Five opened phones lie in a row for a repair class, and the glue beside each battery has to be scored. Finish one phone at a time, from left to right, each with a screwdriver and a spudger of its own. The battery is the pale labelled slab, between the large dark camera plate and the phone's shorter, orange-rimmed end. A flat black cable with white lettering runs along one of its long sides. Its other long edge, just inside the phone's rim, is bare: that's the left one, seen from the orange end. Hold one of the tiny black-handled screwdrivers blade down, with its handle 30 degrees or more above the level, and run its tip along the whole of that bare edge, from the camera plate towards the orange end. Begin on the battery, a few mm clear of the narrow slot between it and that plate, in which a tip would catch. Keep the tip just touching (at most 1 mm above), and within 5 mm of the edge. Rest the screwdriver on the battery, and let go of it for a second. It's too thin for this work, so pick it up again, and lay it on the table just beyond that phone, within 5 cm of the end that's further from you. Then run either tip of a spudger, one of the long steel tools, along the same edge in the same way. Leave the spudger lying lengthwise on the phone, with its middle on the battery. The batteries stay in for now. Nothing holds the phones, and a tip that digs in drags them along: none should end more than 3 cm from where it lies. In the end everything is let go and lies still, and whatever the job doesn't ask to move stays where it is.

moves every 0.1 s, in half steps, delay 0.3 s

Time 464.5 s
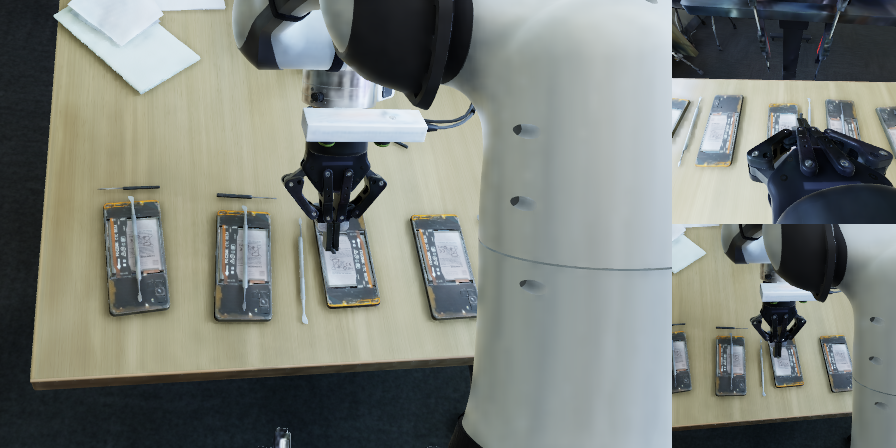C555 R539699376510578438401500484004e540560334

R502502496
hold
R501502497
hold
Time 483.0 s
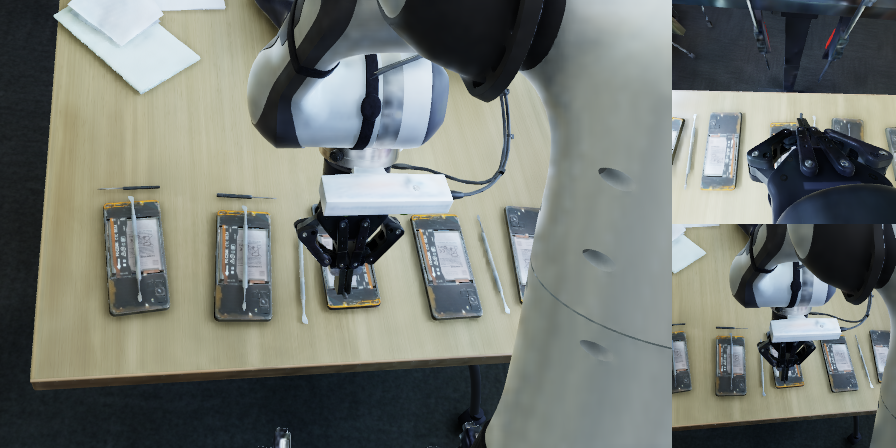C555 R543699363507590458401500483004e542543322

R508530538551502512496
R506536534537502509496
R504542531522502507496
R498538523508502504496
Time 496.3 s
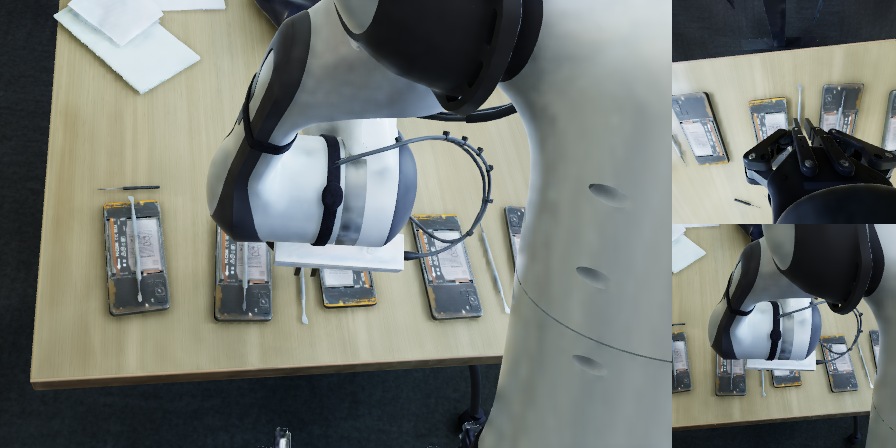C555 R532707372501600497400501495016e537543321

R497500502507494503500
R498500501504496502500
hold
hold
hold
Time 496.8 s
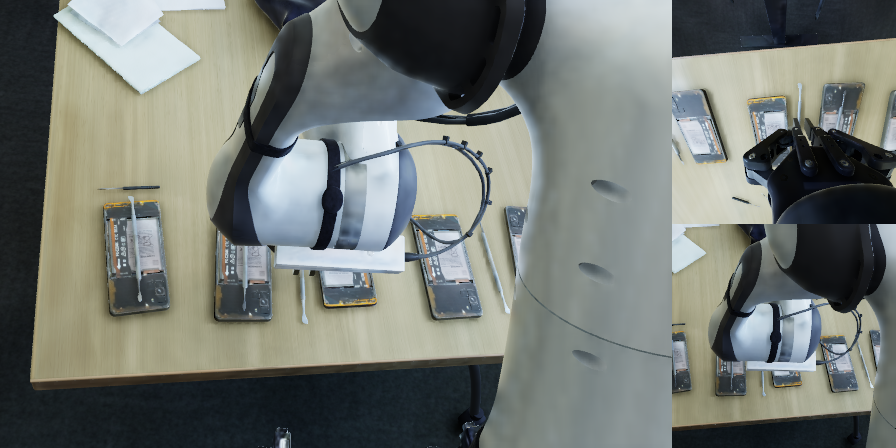C555 R531707372500600499400500493016e538543321

hold
hold
hold
R500504500
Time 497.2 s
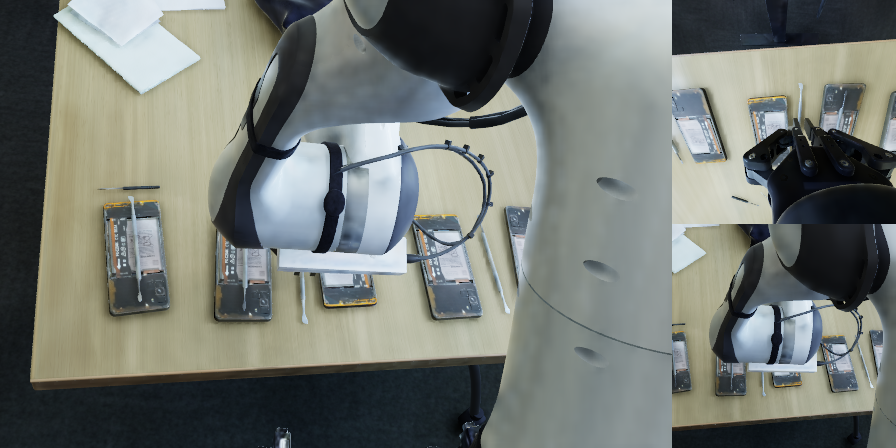C555 R532707372500600499400500492016e539544322

R500510500
R499512498
R500518500
R500520500
R499520503
R499516506
R499512506
R498510508
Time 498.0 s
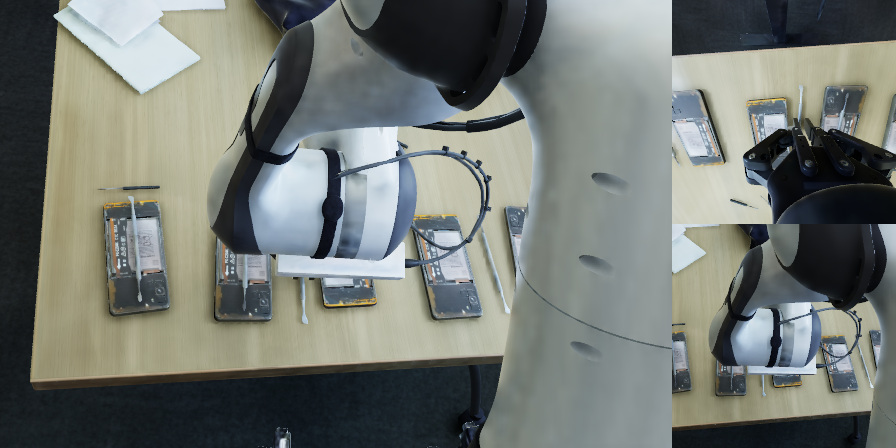C555 R532709372500600499400500492016e538544322

R497508509
R497508509
R497510509
R498510508
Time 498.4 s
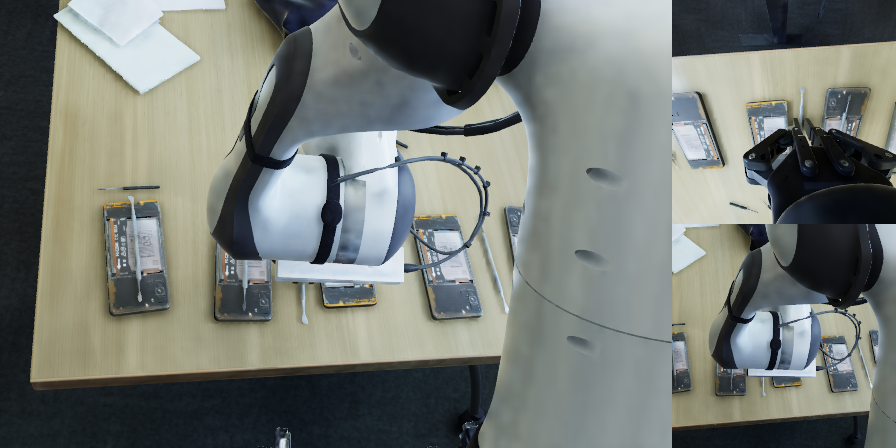C555 R532710371500600499400500492016e538545323

R499510506
R501508504
R499506503
R499506503
R499506503
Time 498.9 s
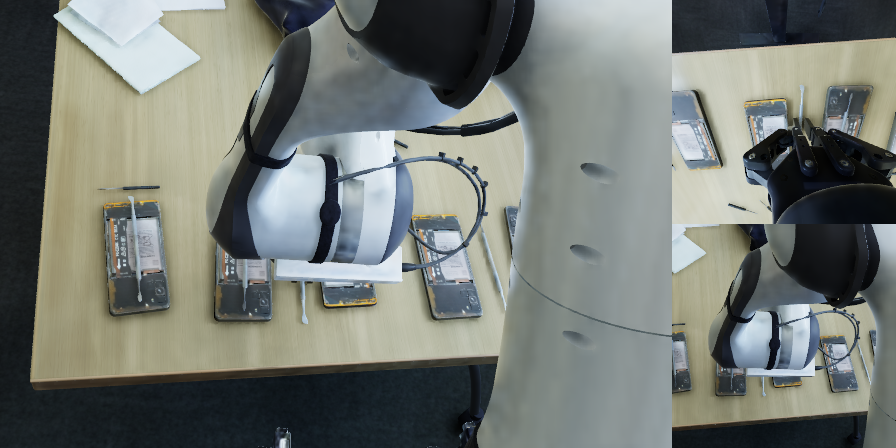C555 R531711372500600499400500492016e538546324

R499506503
R499506503
R499508503
R499510503
R500500500
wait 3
R500500500500500500484
R500500500500500500484
R500500500500500500487
hold
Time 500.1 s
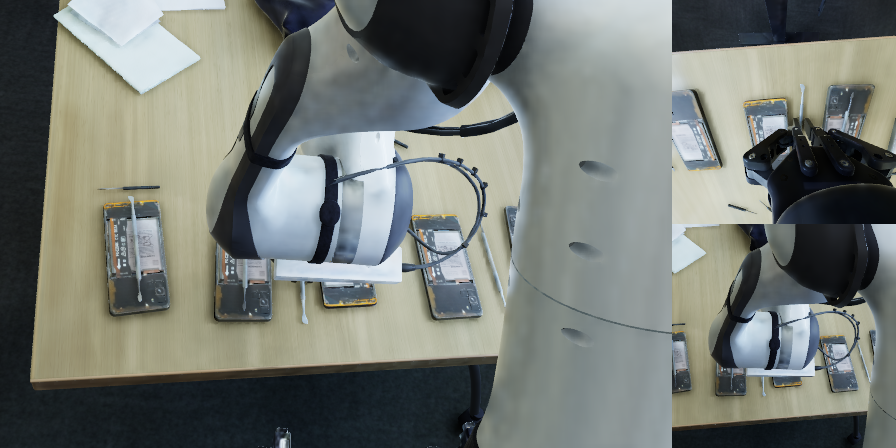C555 R532711372500600499400500493015e538547325

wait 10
R500484500
R501468502
R504438509484498498496
R506410513470498498496
R511396517455496497496
R513392520446492495496
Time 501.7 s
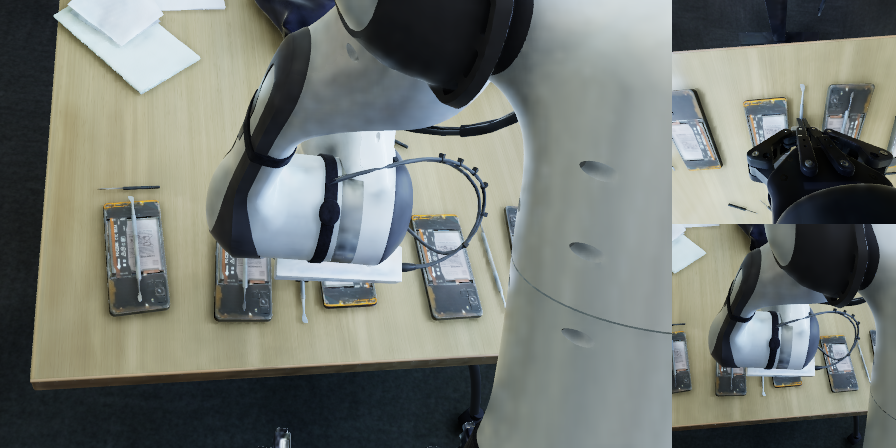C555 R531711372500600499400499493005e538546324

R518404517442492493496
R523418516440490489496
R527436516439490488496
R531450521438490486496
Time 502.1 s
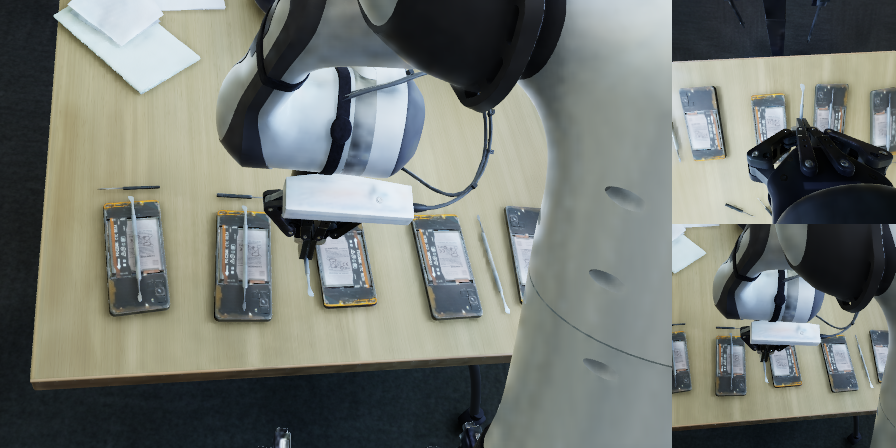C555 R531699375499597477400497491005e540542320

R537468526440490485496
R540480531441490484496
R541508528458490484496
R540530524475492488496
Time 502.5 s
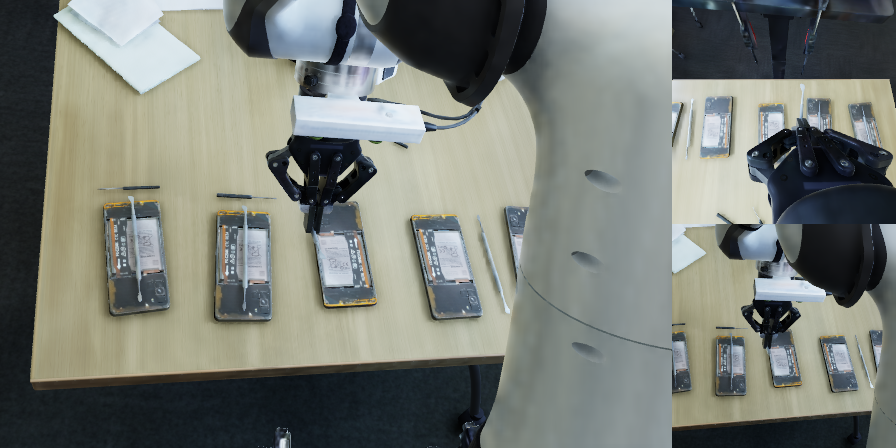C555 R531687376502586450401496488005e540546324

R537532502488494489496
R534520479493496490496
R533502473496498491496
R529490476501498490496
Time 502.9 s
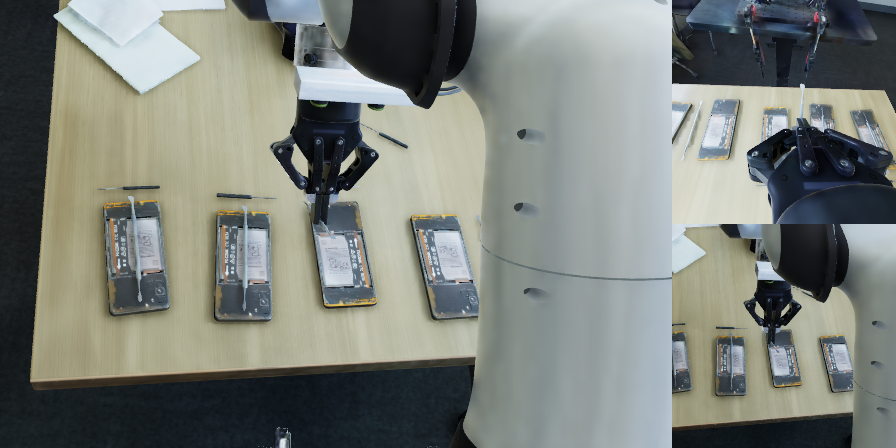C555 R533690378506576435401495485005e539558333

R528488481503498491496
R527486487504498492496
R526482488504498492496
R525480491504498492496
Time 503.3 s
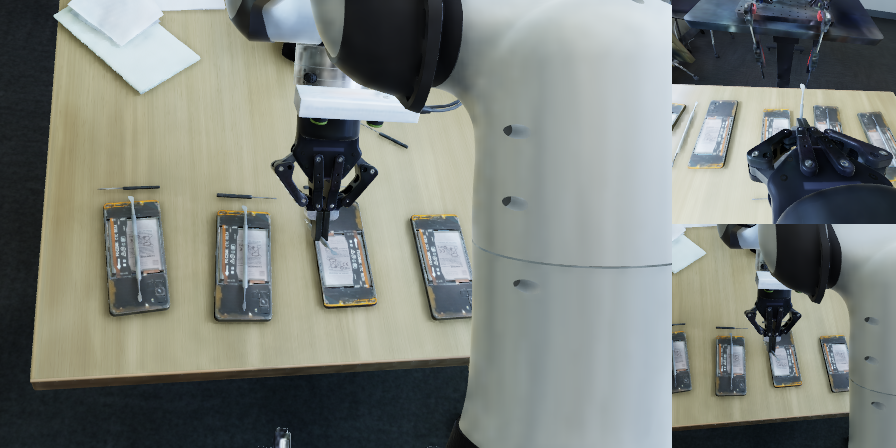C555 R534694375507574433401495485005e539561334

R525480491504498492496
R525480491504498492496
R525480491504498492496
R522482490504498492496
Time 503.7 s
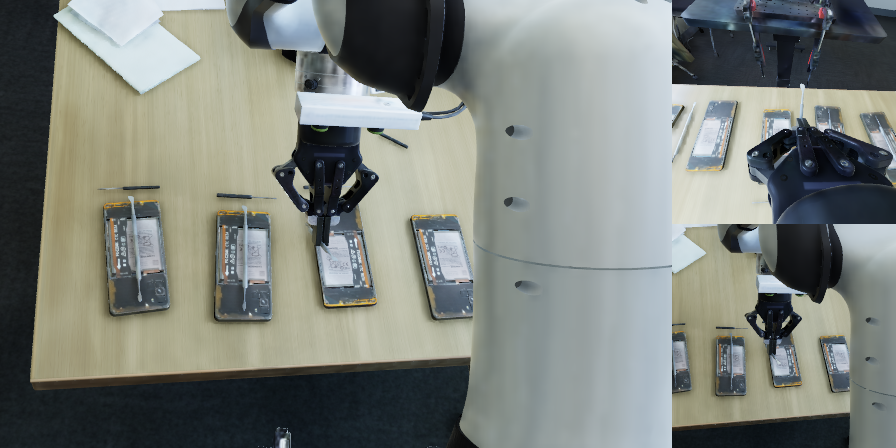C555 R535695375507574433401496485005e539560334

R522482490504498492496
R522482490504496492496
R522482490504496492496
R522480490504498492496
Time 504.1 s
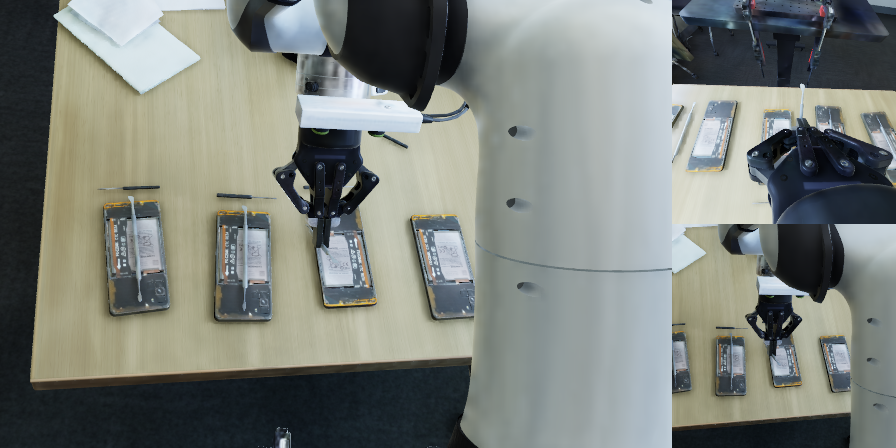C555 R535695374506575434401496485005e539559334

R522480490504498492496
R522480490504498492496
R521482488504498492496
R521482488504498492496
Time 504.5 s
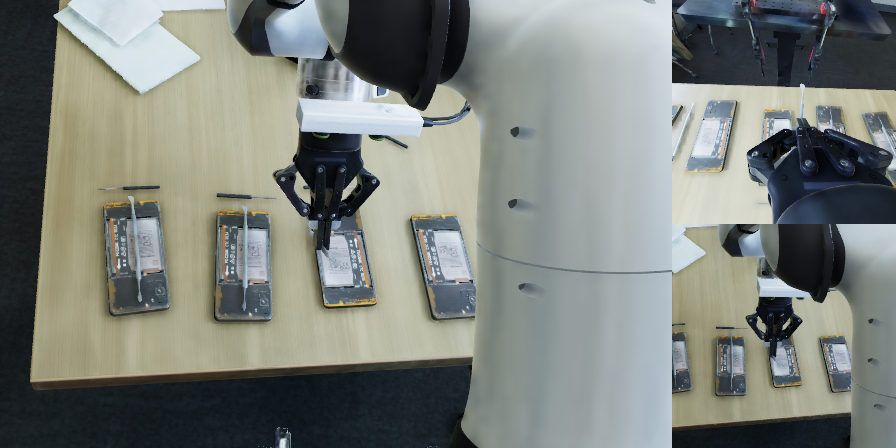C555 R535696374506576435401496485005e539559333

R521482488504498492496
R519482489504498492496
R519482489504496492496
R519482489504496492496
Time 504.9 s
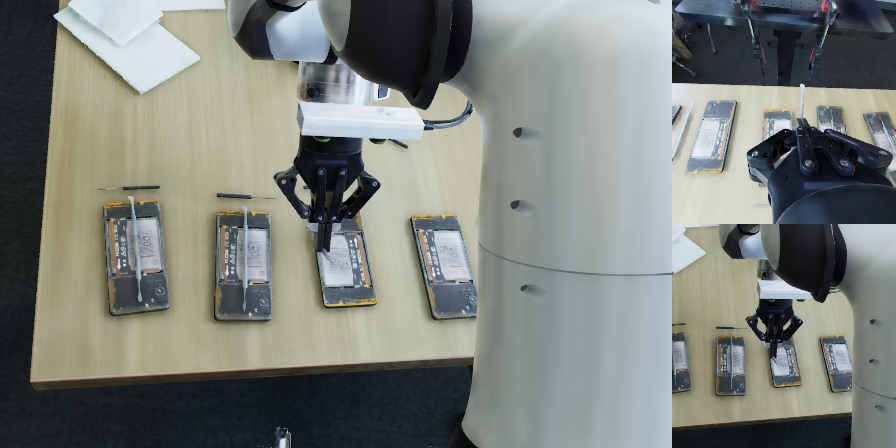C555 R535696373506576436401496485005e539558333

R519482489504498492496
R519482489504498492496
R519480489504498492496
R519480489504498492496
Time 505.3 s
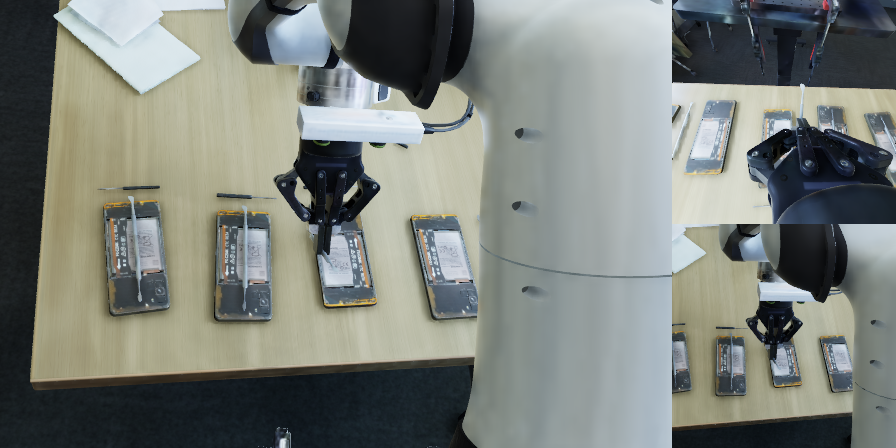C555 R535697373506577436401496485005e539558333

R519480489504498492496
R519480489502498492496
R519480489502498492496
R519480489502498492496
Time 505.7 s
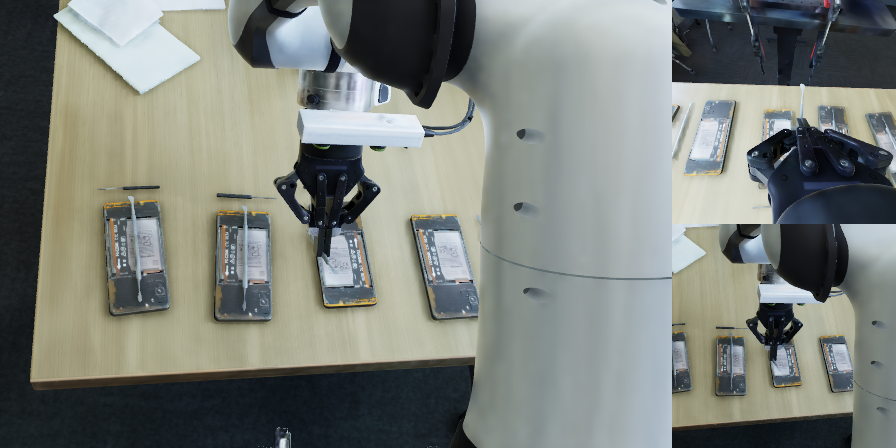C555 R536697372506577437401496485005e539557333

R519480489502498492496
R519482489503498493496
R518484491503498493496
R513488491503500493496
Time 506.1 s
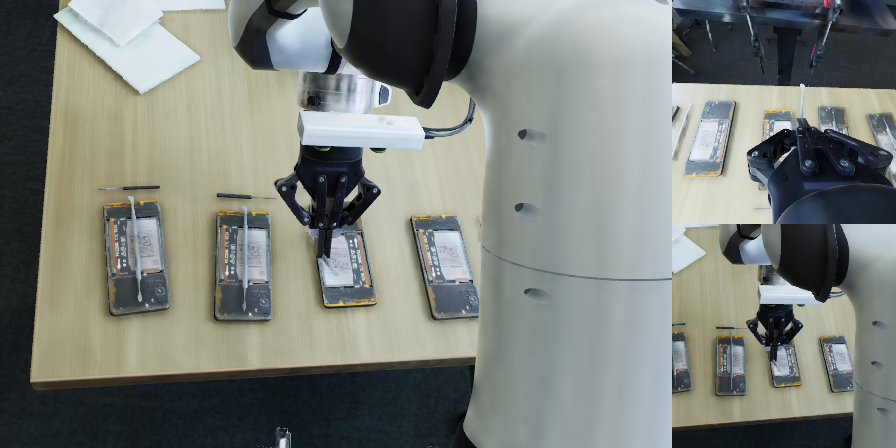C555 R536697372506577437401496485005e539557332

R512492492503500493496
R510496493503500493496
R511496495503500493496
R511496495503500493496
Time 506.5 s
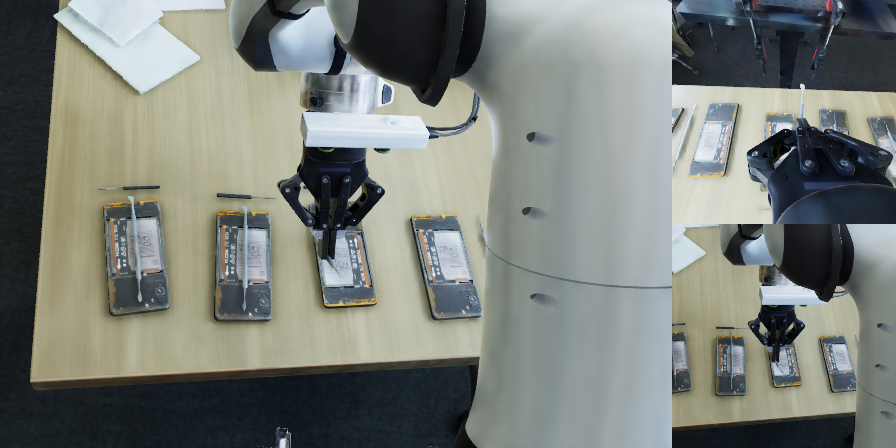C555 R537696371508578438401497484005e539555331

R511496495501502494496
R511496495501502494496
R512496497501502494496
R511496498503502493496
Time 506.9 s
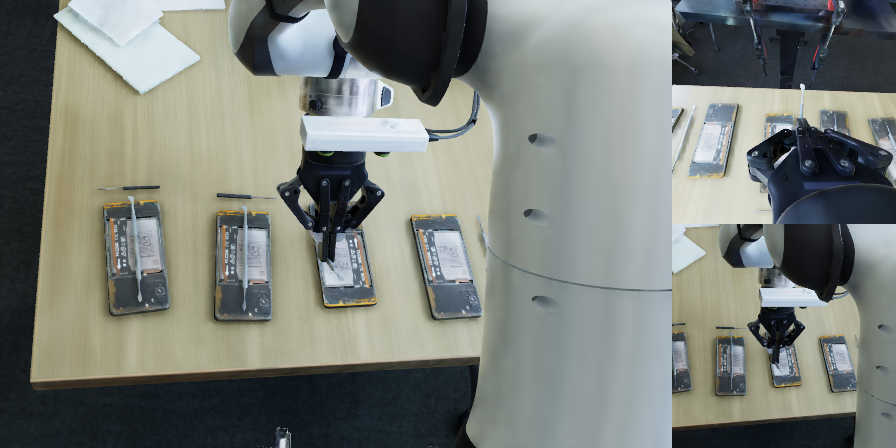C555 R537696370508578438401497483005e539555331

R511496498503502493496
R509494499501502494496
R509494499
R504496499
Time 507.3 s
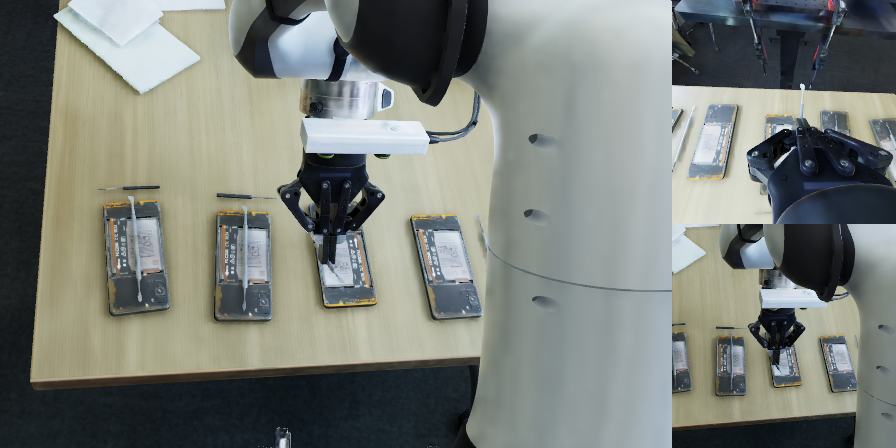C555 R537696370508578438401497484005e539554331

R503498498
hold
hold
hold
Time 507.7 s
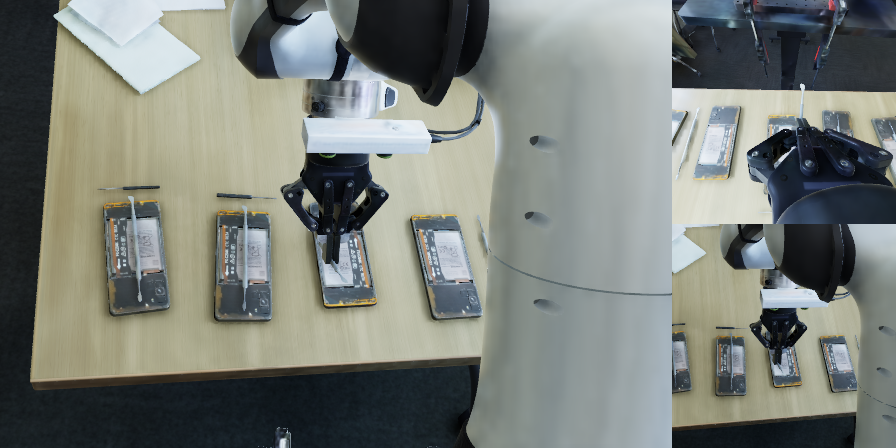C555 R538696370509578438401499484005e539554330

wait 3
R500502500503500501496
hold
R502502499
hold
R502502499
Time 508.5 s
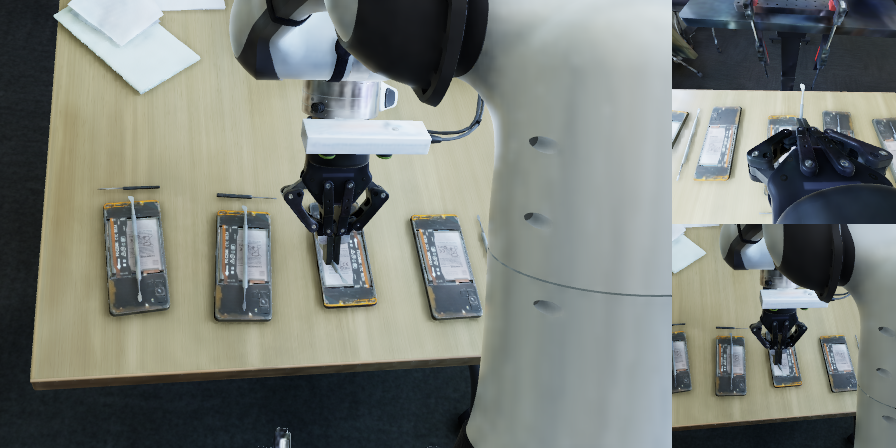C555 R538696369509578439401500484005e539554330

hold
hold
R502502499
hold
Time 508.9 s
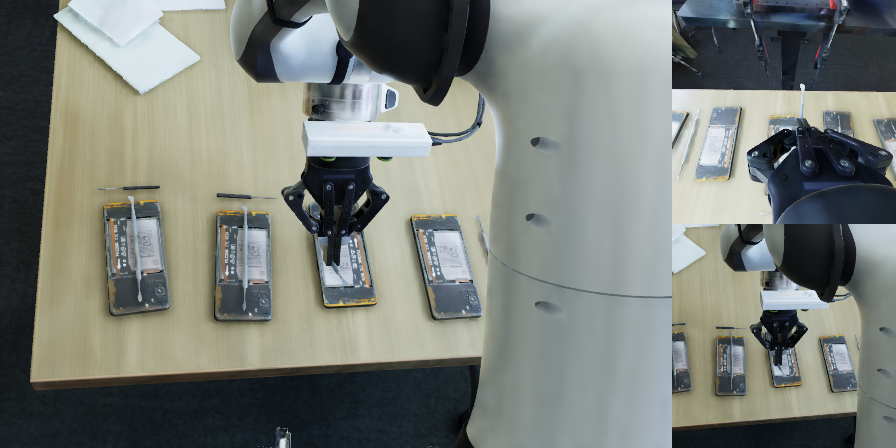C555 R538696369509579439401500484005e539553330

R502502499
R502502499
R502502499
R502502499503498501496
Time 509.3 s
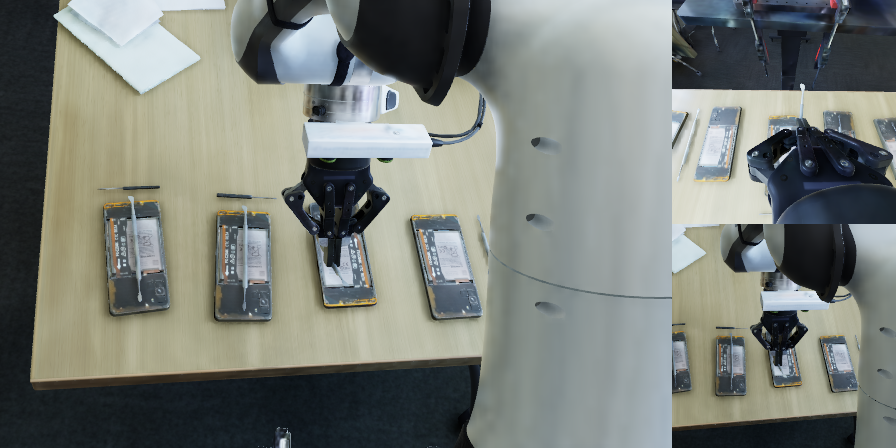C555 R539696369509579439401500484005e539553330

R502502499
hold
R501502497
hold
hold
